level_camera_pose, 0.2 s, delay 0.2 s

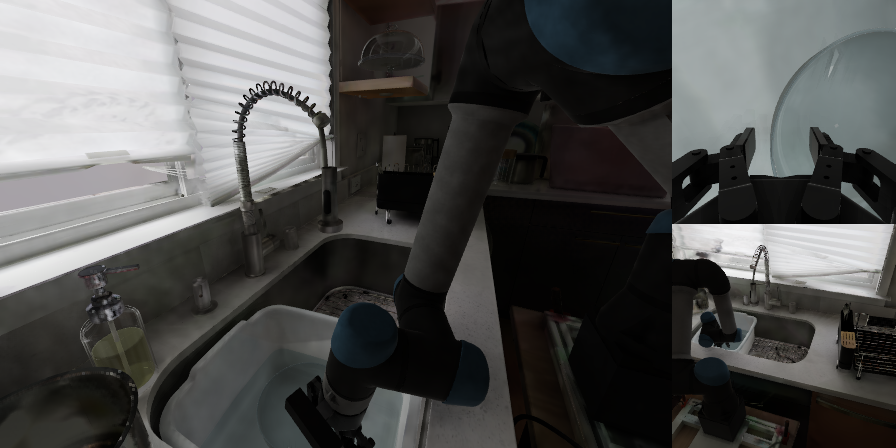R -17 519 314, -17 97 17, -69 -24 68, 46. Camera 368, -1 35 94, 100 2 0
R496630328483597517431476568046

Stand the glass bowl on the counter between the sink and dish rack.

R496631329483597517431476568000
